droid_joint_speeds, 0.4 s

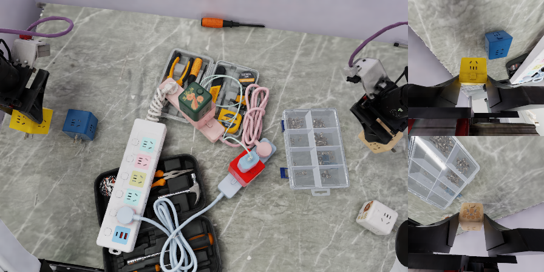R joints -5 130 124 -78 -9 -58, 446 -347 118, 12 15 -98, 80 -59 1, 58. L joints 19 126 117 -85 6 27, 362 431 122, -1 -12 -99, -14 -98 12, 60. Camera 157 -3 787, 30 5 -95, 15 -99 0

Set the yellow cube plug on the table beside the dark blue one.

[-0.07, 0.09, -0.13, 0.15, 0.16, -0.01, 0.50, 0.03, 0.16, 0.00, 0.08, -0.17, -0.09, 0.50]
